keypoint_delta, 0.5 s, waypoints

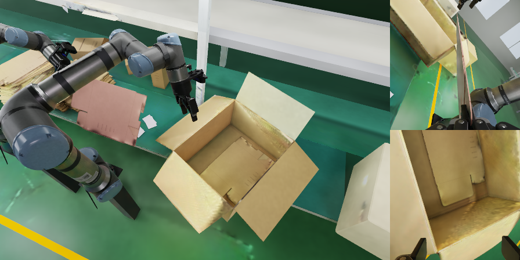R -22 736 563, 23 89 -39, 46 -45 -77, 87. L -555 759 795, 69 32 -65, -24 -74 -62, 3. Camera 1115, 0 83 56, 100 0 0

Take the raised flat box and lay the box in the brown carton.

R407513639463500507415505474 L500500500501503503499496497
